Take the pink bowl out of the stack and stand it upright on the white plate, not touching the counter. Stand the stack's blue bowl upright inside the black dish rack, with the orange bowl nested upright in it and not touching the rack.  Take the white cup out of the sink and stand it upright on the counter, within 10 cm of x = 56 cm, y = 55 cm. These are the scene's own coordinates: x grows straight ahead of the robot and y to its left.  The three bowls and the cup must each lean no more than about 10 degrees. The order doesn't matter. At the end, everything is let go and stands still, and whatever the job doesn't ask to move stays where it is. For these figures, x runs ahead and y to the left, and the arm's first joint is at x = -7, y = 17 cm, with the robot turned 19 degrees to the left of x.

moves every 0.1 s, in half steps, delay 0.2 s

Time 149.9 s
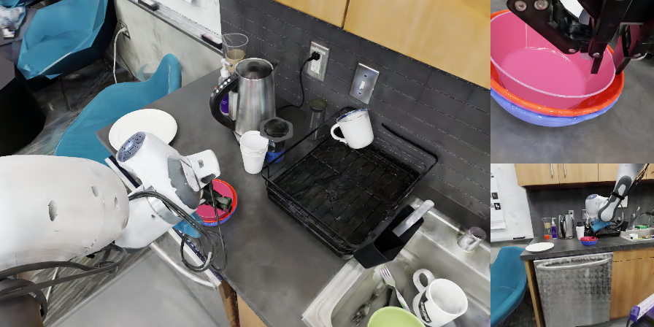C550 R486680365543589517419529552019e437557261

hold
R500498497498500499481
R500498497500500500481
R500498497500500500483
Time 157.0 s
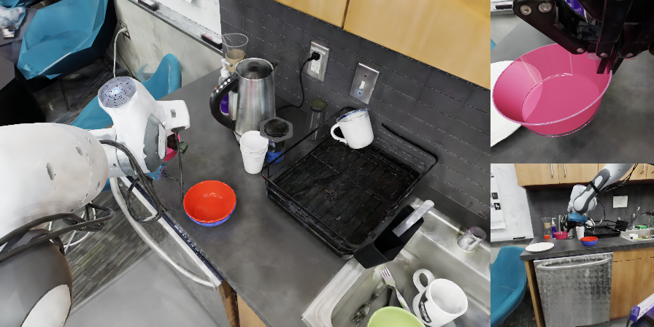C550 R447664409507589544415482550007e435564272

R444520590505504496493
R442520592505504496493
R444524590506504495493
R442528592505504494493
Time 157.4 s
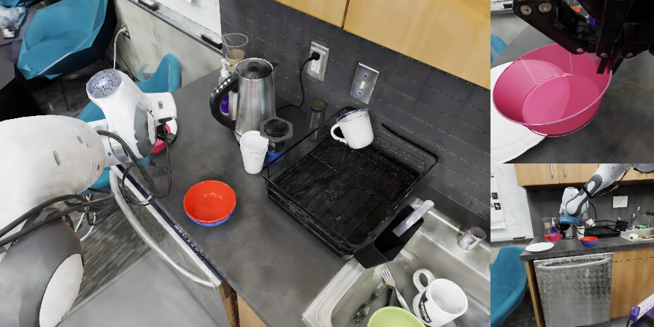C550 R438666419508589545415482550007e432571281

R444530590505504494493
R461524570505504496493
R468528563505504496493
R477532555505504496493
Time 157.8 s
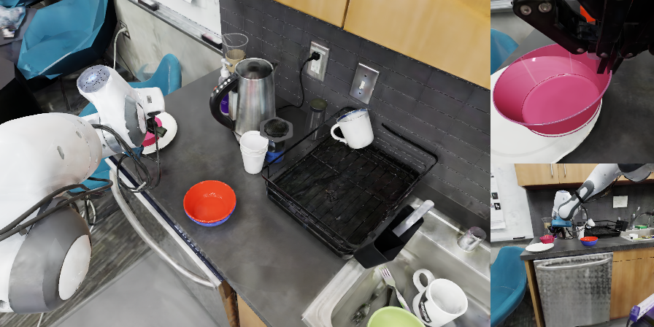C550 R430670429509589546415483550007e428579288

R479532549504504495493
R477530545504504495493
R478526541504504495493
R481518536505504496493
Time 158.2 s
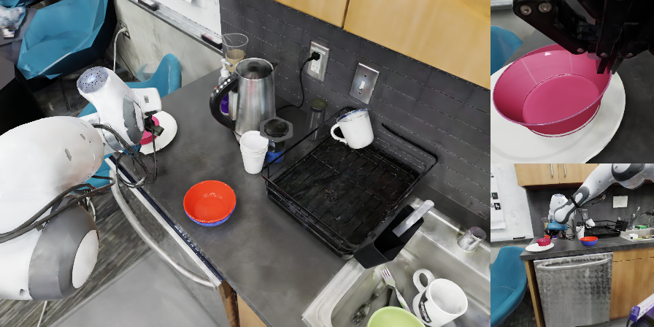C550 R427675435509589546415483550007e426586293

R487514528505504496493
R492514521505504496493
R494516518504504495493
R494516515504504495493
